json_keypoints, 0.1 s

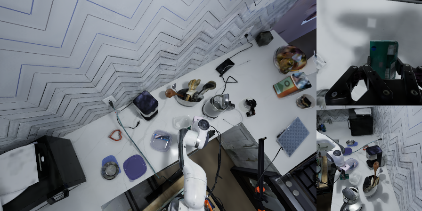R 402 -432 99, -1 -1 -100, 4 100 -1, 52. Camera 426 -112 1348, 24 -18 -95, -60 -80 0
{"arm": {"points": [403.2, -431.5, 219.0, 400.7, -468.0, 99.2, 403.5, -396.3, 98.8]}}

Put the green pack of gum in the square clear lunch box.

{"arm": {"points": [411.9, -385.2, 222.6, 414.7, -420.8, 102.6, 409.3, -349.5, 102.6]}}
